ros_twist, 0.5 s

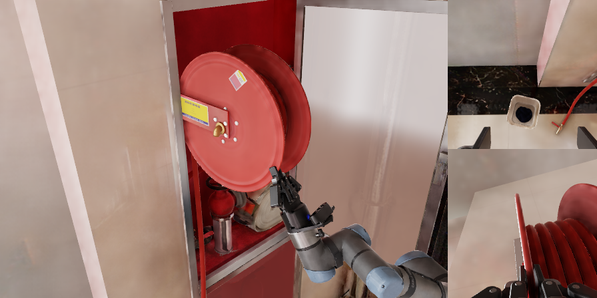R 321 -180 1563, 52 6 85, 23 -97 -7, 11. L 366 344 1039, 45 -1 -89, -2 -100 0, 87. Camera -286 477 2069, 70 -56 -44, -64 -77 -4

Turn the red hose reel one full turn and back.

right_twist: {linear: {x: 0.009, y: -0.001, z: 0.001}, angular: {x: 0.00, y: 0.00, z: 0.00}}
right_gripper: {position: 0.008}
left_twist: {linear: {x: 0.000, y: 0.000, z: 0.000}, angular: {x: 0.00, y: 0.00, z: 0.00}}
left_gripper: {position: 0.087}
